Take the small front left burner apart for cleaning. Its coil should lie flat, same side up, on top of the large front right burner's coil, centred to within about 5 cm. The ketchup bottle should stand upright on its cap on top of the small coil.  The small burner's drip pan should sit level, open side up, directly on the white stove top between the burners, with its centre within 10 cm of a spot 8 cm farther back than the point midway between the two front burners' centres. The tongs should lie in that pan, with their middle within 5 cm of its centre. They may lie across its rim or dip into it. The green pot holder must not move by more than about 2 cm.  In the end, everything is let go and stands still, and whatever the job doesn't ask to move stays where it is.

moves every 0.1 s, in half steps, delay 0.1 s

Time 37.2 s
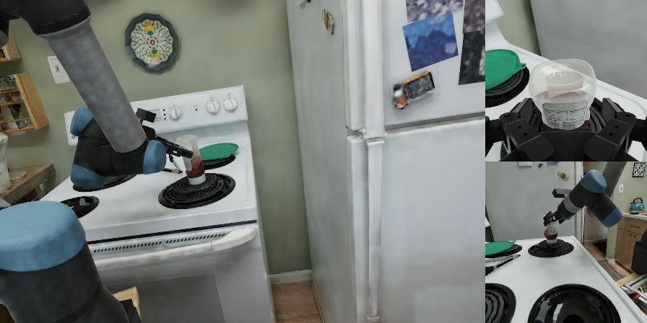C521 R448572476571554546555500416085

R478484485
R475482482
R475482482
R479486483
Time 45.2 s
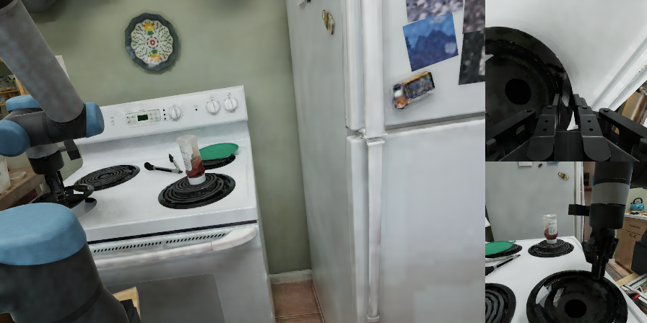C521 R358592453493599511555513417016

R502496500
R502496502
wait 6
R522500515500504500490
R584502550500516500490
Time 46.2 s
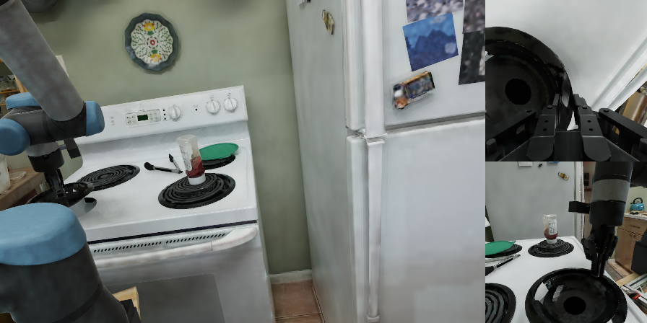C521 R359591453492599512555514417016

R661502587500530500490
R718504600500538500490
R717504584500536500490
R662506552498526500490
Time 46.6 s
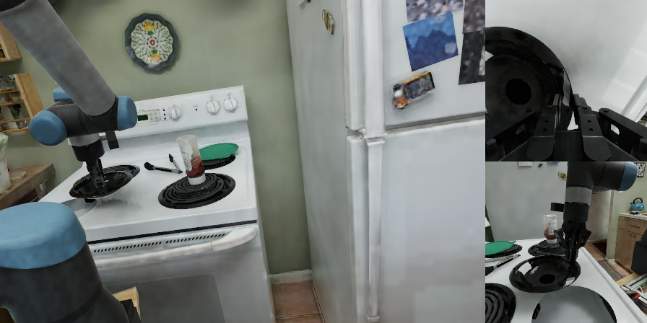C521 R388591467494599514539515409016

R576504523498512500490
R519502505
hold
hold
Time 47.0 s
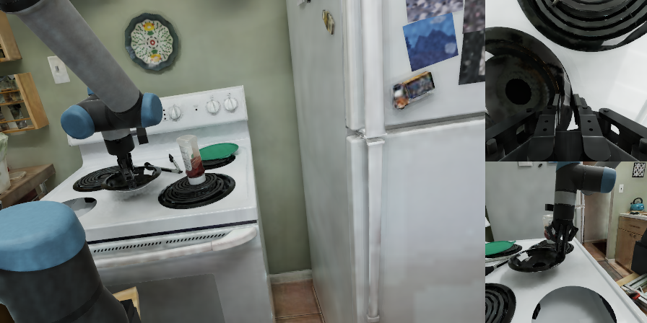C521 R403591471495599513531514406016

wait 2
R498510502
R498524502
R498530502
R500522498
R500510498
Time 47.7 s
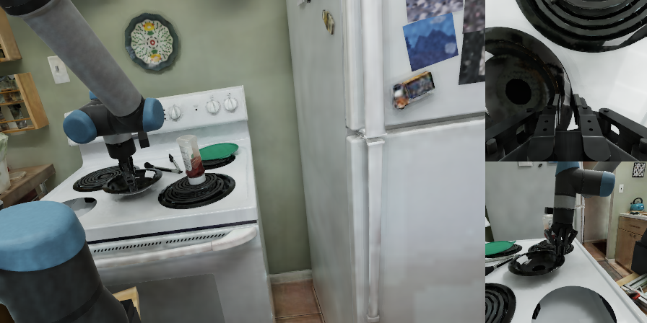C521 R403595472495599513531514406016

R500504498
hold
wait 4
R500502498500500500514
R500500498500500500512
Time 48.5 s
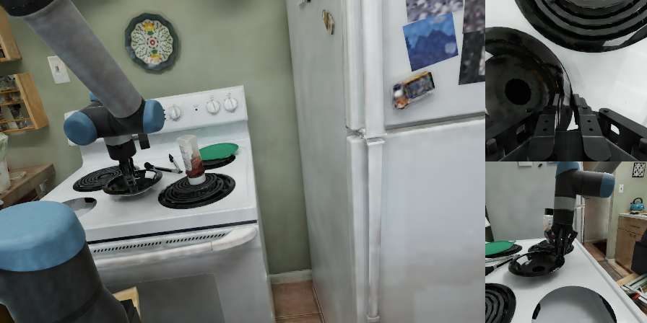C521 R403595472495599513531514406016

R500500498500500500512
R500500498500500500505
R500488500500500500508
R500474500500500500508
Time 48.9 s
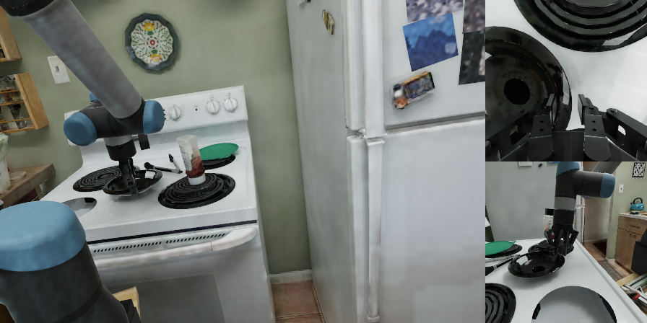C521 R403595471495599513531514406028

R500464502500500500508
R500462502
R501462504
R501474504
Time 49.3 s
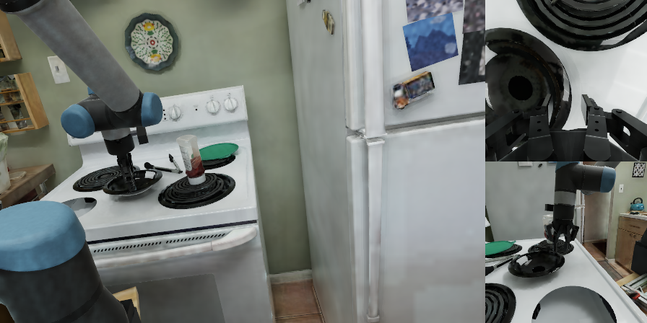C521 R402590471495599512531513406036

R501484506
R501492504
R501492504
R501494504
R501494504
R500496502
hold
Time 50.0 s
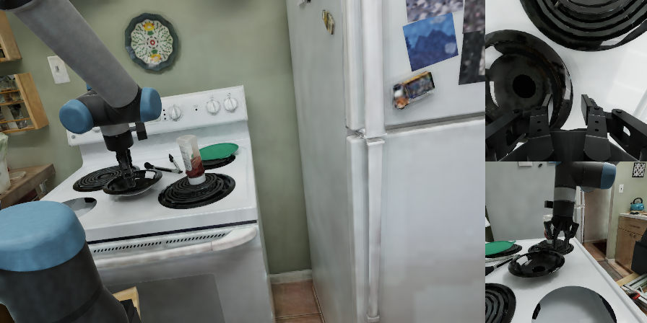C521 R403588471495599513531514406036

hold
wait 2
R502498510500502500500
R503496536498512500500
R507492572494524501500
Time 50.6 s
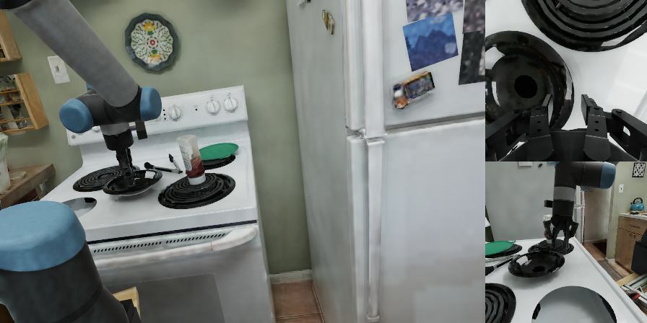C521 R403588473495599513530514406036

R510492604492536501500
R511494628490544502500
R510500642488550502500
R509504648488554502500
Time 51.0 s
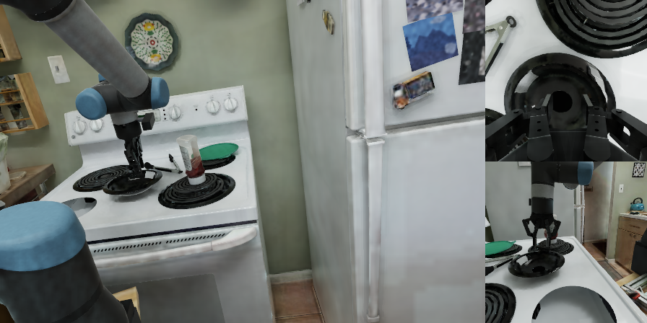C521 R405585496497600509504509400036

R506508645488554500500
R504514631490552500500
R501516615490548500500
R500520593492542499500
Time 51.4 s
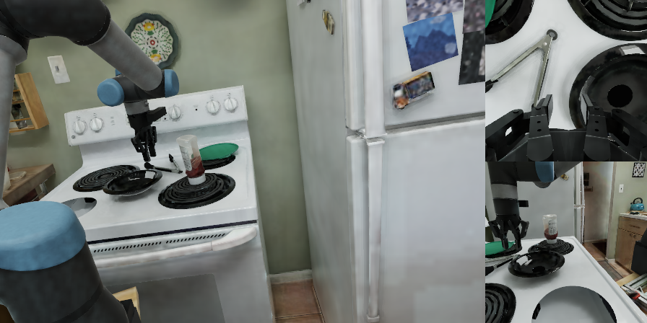C521 R406586521499600504471503404036

R498520569491534497500
R498516541493522497500
R498510516496510499500
R498508502
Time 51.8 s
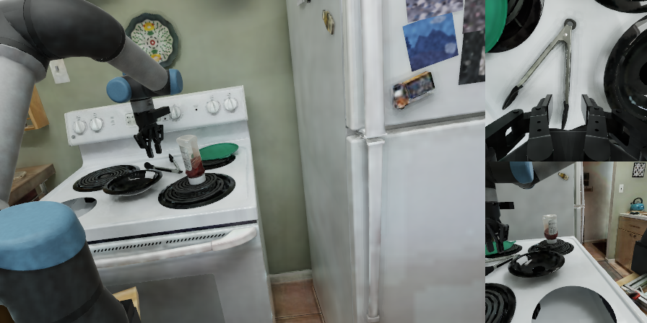C521 R406588530500600500456500410036

R498508498
R500508498
R500508498
R500506500
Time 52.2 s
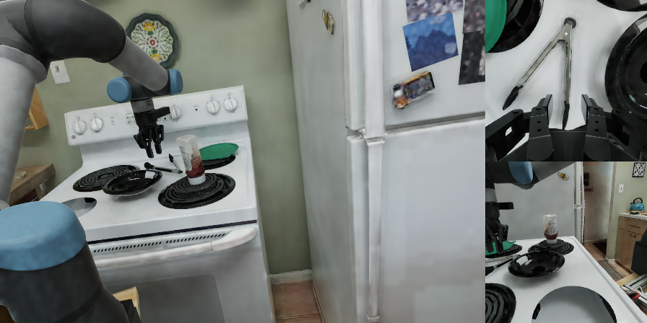C521 R405588530500600500456500410036

R500504500
hold
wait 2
R500528500
R500578498500506500500
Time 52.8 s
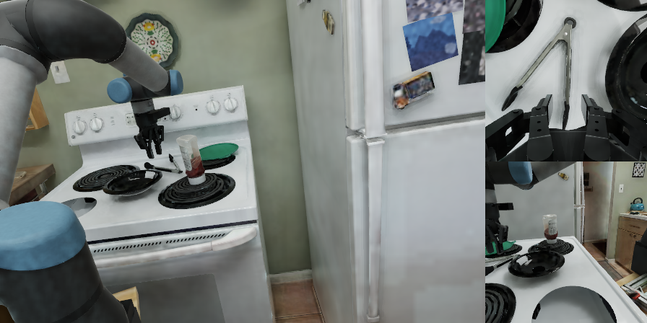C521 R405589531500600500456500410036

R502598498500508500500
R501564496
R502520498
hold
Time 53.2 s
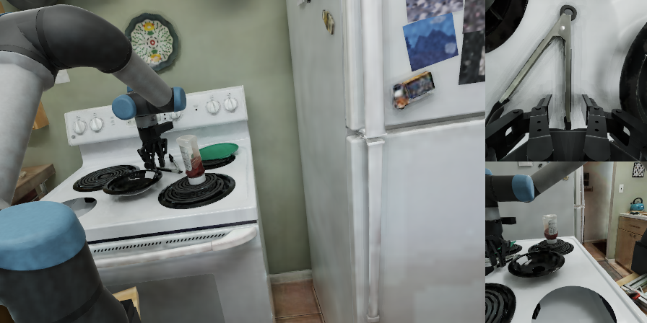C521 R405602530500600500453500412036

hold
hold
R500500500500500500464
R500500500500500500464
R500500500500500500465
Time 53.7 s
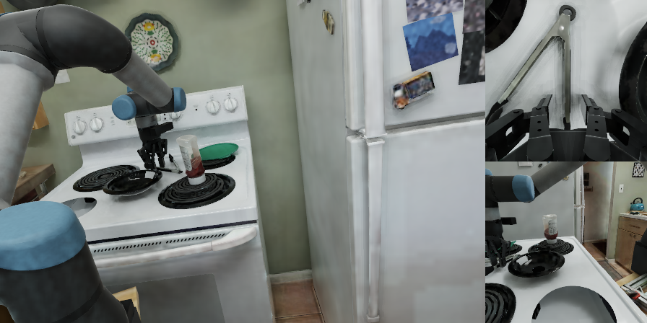C521 R405602530500600500453500412019

R500500500500500500481
R500500500500500500492
R500500500500500500491
R500488500500500500491
R500476500
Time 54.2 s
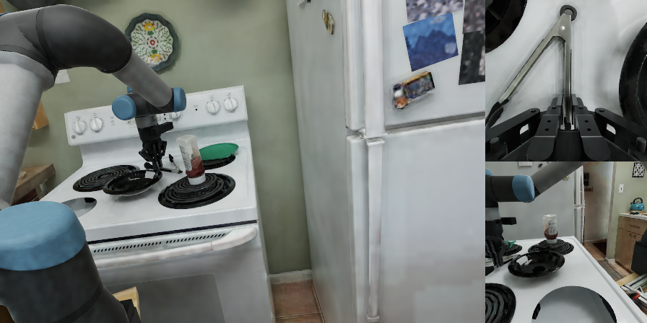C521 R405602530500600499453499412008

R500466500
R500462502
R501466504
R501464504
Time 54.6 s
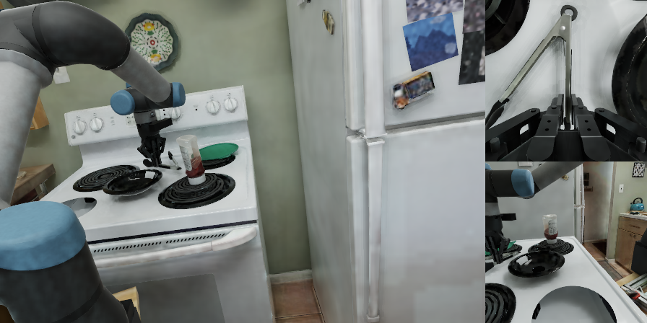C521 R405597530500600499453499412008

R501462504
R501456504
R501456504
R501462504
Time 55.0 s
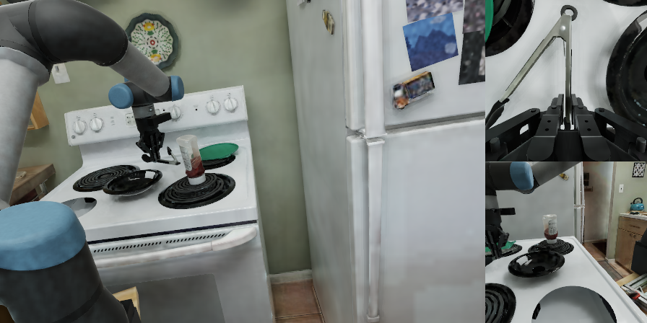C521 R405592530500600499453499412008

R501474504
R501484506
R501488504
R501490504
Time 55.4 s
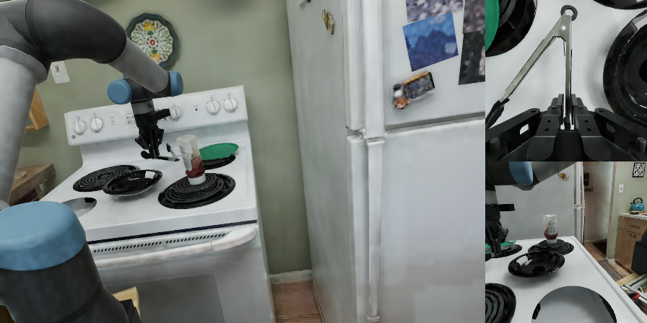C521 R405589530500600499453499412008

R501492504
R501492504
R500494502
R500496500
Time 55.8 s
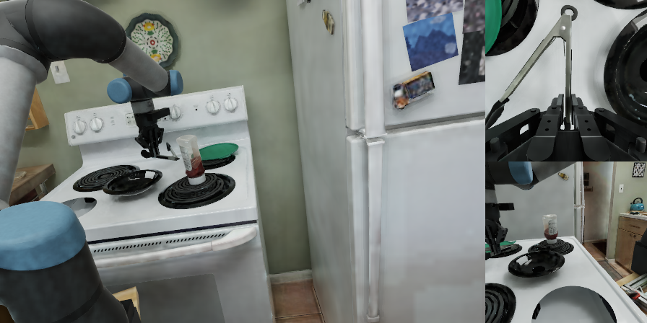C521 R405589530500600499453499412008

hold
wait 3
R495498491
R478496463
R458492425
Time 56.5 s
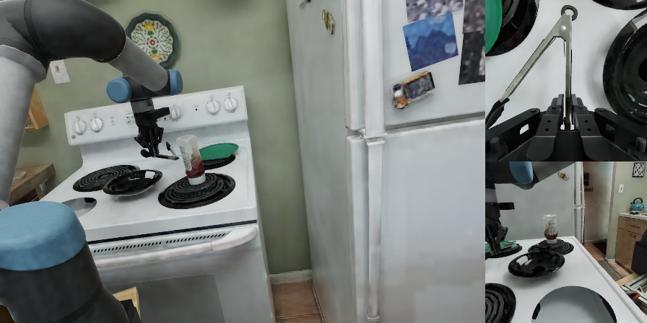C521 R405588528500600500453500412008

R438492388
R431492365
R431496353
R442500357
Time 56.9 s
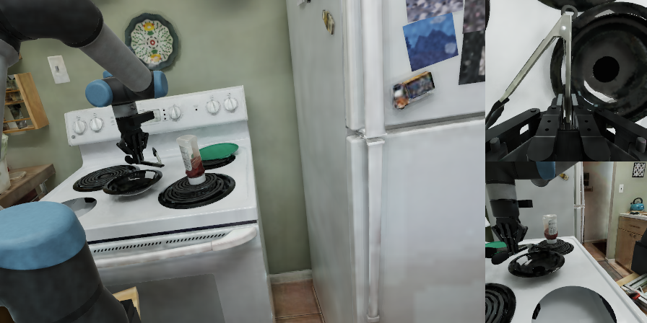C521 R393587505500600500453500412008

R453504378
R471504417
R484504462
R495502491
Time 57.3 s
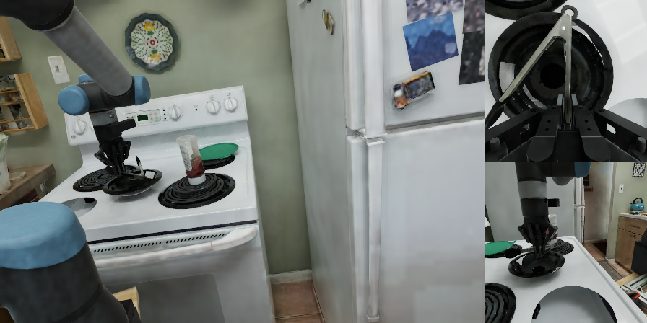C521 R387587489500600500453500412008

R498502498
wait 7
R498512500
R498530502
R498536502
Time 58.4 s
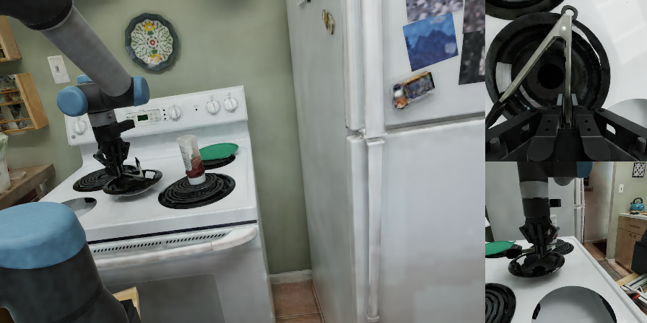C521 R387588489500600500453500412008

R500524500
R500508498
hold
hold
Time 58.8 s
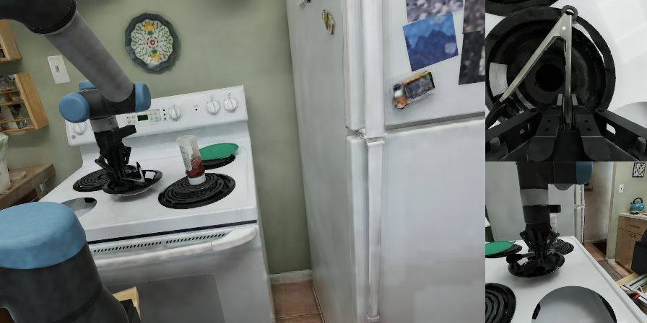C521 R387591489500600500453500412008

hold
R500502500500500500520
R500500500500500500520
R500500500500500500520
R500500498500500500510
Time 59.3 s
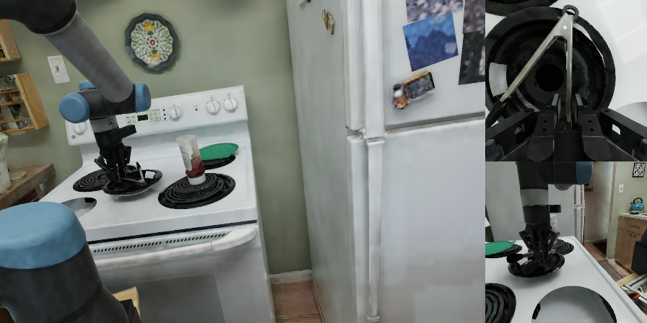C521 R387591489500600500453500412028

R500488500500500500512
R500476500500500500512
R500464502500500500511
R500470502
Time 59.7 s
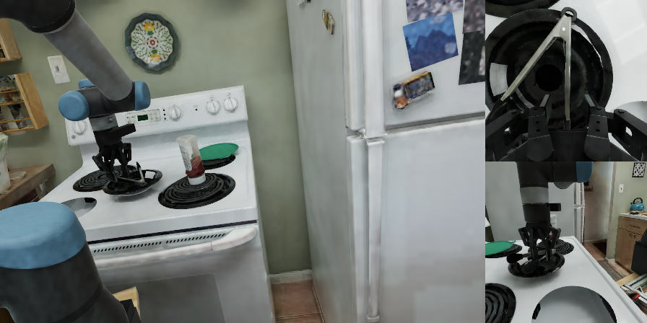C521 R387590488500600499453499412040

R501468504502500500540
R501466504502500500540
R499460504502500500540
R499468504502500500531
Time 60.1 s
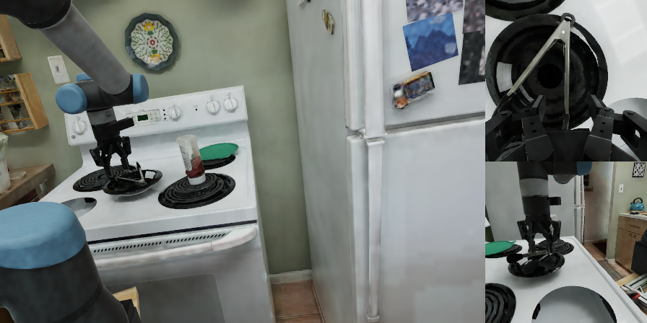C521 R387585488500600499453499412060

R501478504502500500519
R501488504502500500506
R501490504
R501492504
